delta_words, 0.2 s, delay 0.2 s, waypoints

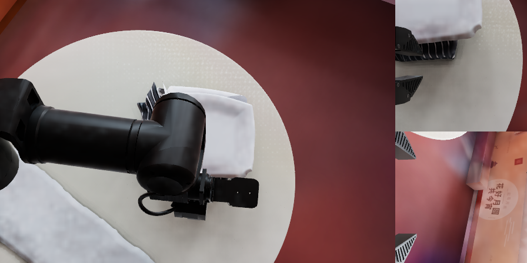R 444 781 138, 6 60 80, 100 1 -8, 108. L 0 852 190, 5 98 20, -11 21 -97, 33. Camera 957, 0 93 37, 100 0 0

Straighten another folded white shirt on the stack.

R open 1 L down 19 away 22 tipaway 0 close 1
